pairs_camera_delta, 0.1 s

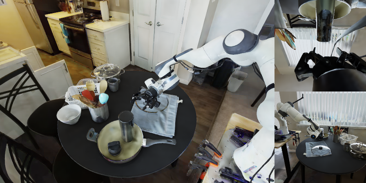R -5 84 827, -66 49 -57, 76 41 -51, 89. Camera 830, -1 -76 -65

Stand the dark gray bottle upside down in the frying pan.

done
